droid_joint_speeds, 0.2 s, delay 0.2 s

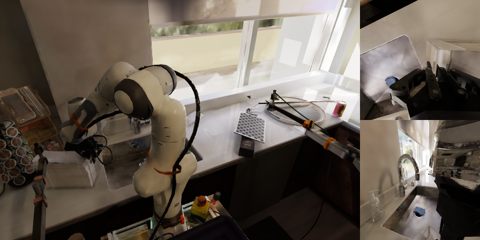R joints 13 -6 22 -143 2 138 54, 377 267 150, 1 0 -100, 35 94 1, 11. Camera -554 176 904, 78 -33 -53, -38 -92 0

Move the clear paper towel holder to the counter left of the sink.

[0.02, -0.29, -0.06, 0.16, 0.10, -0.45, -0.10, 0.87]
